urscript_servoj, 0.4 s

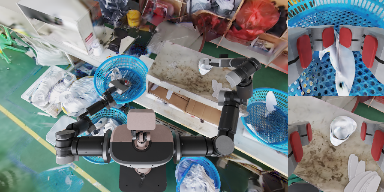R joints 6 69 -122 91 48 -125 -144, 545 -462 197, 67 0 -74, 0 -100 0, 106. L joints -120 -93 144 -57 6 35 -26, 704 148 -298, 69 -32 -66, -55 -81 -19, 10. Camera -165 -9 1028, 47 0 -88, 0 -100 0
servoj([0.0962, 1.1962, -2.1367, 1.5878, 0.8424, -2.1742, -2.5130]) # right
rq_move(0) # right
servoj([-2.0963, -1.6176, 2.5190, -0.9986, 0.0975, 0.6141, -0.4513]) # left
rq_move(230) # left

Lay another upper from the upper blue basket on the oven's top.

rq_move(1) # right
servoj([-2.0546, -1.5607, 2.5462, -1.1417, 0.0724, 0.6958, -0.4443]) # left
rq_move(232) # left
